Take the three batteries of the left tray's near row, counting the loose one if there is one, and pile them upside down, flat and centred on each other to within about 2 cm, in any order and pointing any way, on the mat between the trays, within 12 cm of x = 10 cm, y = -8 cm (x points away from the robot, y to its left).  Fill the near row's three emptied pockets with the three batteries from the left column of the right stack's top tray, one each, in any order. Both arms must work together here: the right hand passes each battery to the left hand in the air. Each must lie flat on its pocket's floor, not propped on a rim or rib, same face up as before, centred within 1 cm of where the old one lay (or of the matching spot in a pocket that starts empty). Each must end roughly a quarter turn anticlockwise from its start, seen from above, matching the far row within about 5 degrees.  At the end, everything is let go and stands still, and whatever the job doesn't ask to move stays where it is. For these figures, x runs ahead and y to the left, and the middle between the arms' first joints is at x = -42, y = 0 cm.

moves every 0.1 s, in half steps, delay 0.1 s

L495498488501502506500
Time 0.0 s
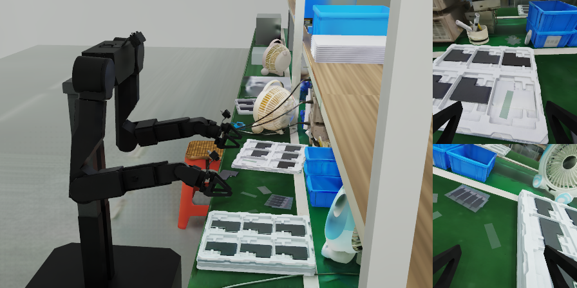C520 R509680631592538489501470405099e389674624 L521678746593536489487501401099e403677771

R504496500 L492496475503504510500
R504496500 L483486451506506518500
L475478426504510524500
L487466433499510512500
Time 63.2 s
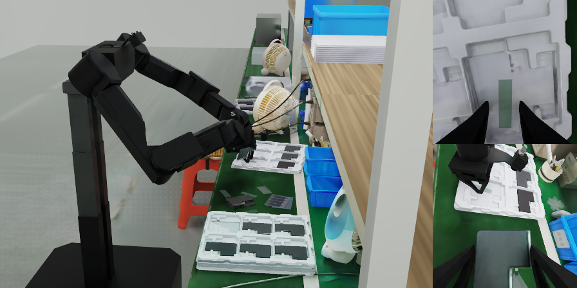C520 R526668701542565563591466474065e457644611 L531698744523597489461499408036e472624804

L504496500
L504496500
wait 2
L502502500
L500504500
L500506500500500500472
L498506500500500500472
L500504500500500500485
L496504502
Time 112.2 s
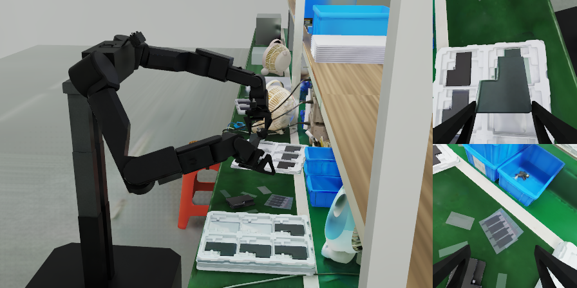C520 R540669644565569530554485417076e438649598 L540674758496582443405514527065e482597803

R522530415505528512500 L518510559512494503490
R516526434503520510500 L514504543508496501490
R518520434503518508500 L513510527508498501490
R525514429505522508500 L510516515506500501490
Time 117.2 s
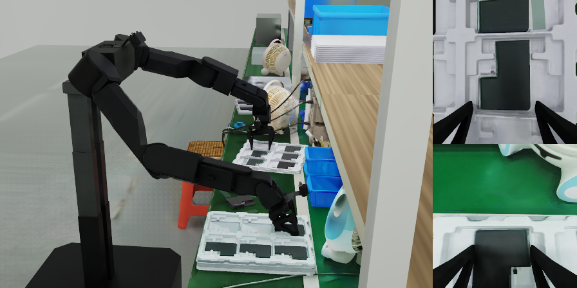C520 R558693591559580495491500400065e453639601 L544696771496590456404508525074e488606790

R498504498498498500488 L511476505498502496500
R497500494498498500488 L513466507
R501490488496498498490 L512448497495504494500
R506478483495498494490 L510436495495502494500
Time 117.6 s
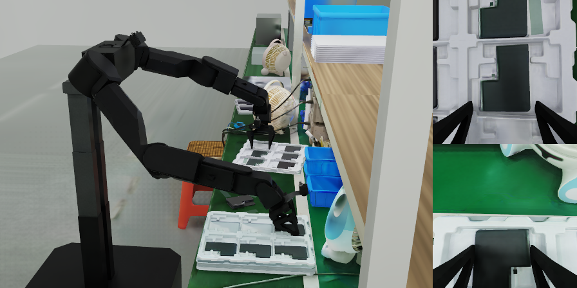C520 R558693592559580495492500400065e453639601 L545692770496589455404509528074e488604792

R503464486495494494490 L498430482489502495500
R501448492495492494490 L496426458481504494500
R499430510495484490490 L492428435479506492500
R497422528495476486490 L489434427479504492500
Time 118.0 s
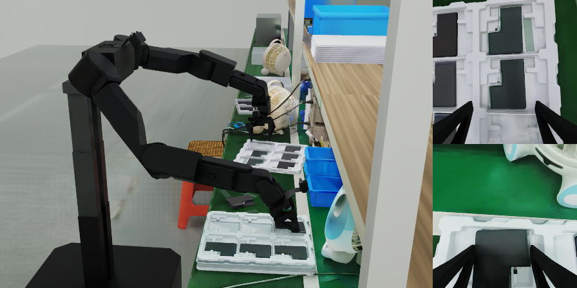C520 R559685594561579498501497400065e451639599 L542680763497585448405514528074e484599799

R488440541495474486490 L482448423479506494500
R482454544495474488490 L481464426481506494500
R484462540497478490490 L482476437485504495500
R482464546497478490490 L476486440486504497500
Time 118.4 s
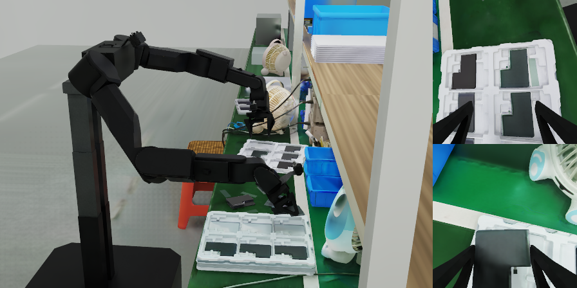C520 R556680602564576506516495401065e447641597 L540674750499580440406520529074e482599803

R479468556497476490490 L476484438484502498500
R478474558495476490490 L478482442486502497500
R476478561495478490490 L478482440486502497527
R474476563497476490490 L480480438486502497527e490530505
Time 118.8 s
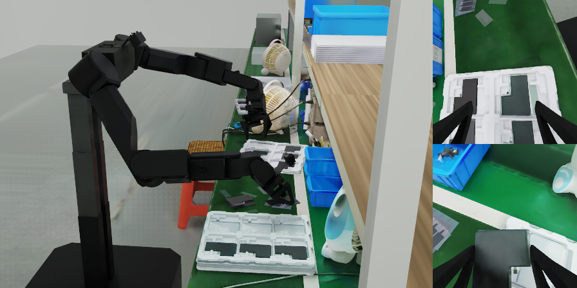C520 R553677614566574514530492405065e444643597 L536672739499575434407524528084e480603804

R474478565497476492490 L480480436486504497516e492532501
R474478565497476492490 L479480430484504498500
R475478569497476490490 L478480424483504496500
R475480571497476490490 L476478420483506496500
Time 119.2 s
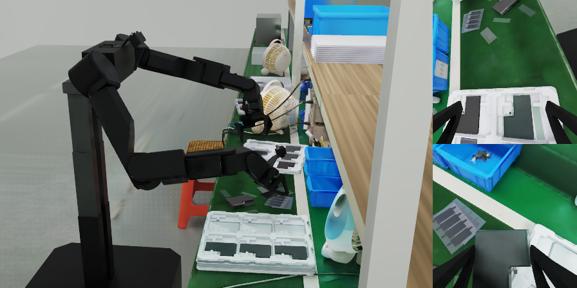C520 R548676629565572524546488412065e442646597 L532669727501569427408529526099e479608804

R473482573497476492490 L474480422484506498500
R475480575497474490490 L477480426484506498500
R476480579499474490490 L477480430486504497500
R476482581499476490490e498518516 L480484442488504499500
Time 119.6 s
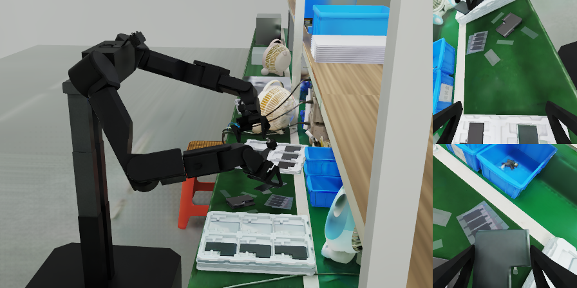C520 R545674640564570531557484419065e441647599 L529667716501563422409532525099e479611803

R472484583497474492490e498518518 L484486455490504499500
R474482581499476492490 L491488465492502499500
R477478577499476490490 L492490477494502501500
R473480577497474490490 L494492482
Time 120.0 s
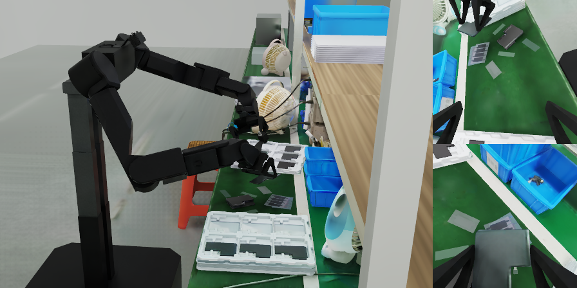C520 R540673655560569541570480431065e442649602 L527665710500560420409534525099e479613801

R473482577497476490490 L499492488
R476478579499476490490 L499494490
R474476581499474490490 L499494490
R475476577499474490490 L499494490
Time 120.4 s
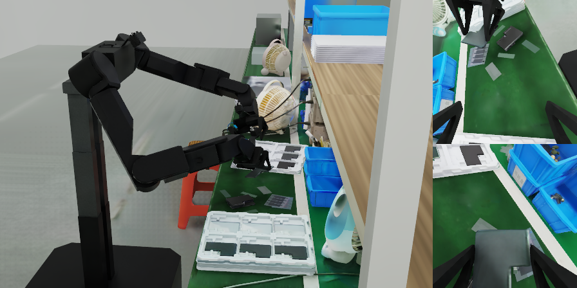C520 R535674670554568549579477444065e444650605 L527665710500560420409534525099e480614801

R477474577499476490490 L499498488
R479472576497476488490 L499504486
R481466576499474488490 L499508488
R485462574501476488490 L501510488
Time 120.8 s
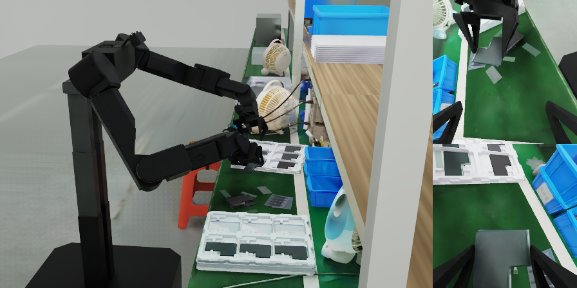C520 R530674682549568555586474456065e447651609 L526665707499559419409534525099e480614800

R488464563499480488490 L503512492
R487468555499482490490 L503512492
R489468547501484490490 L504514496
R495470531501490492490 L506514499
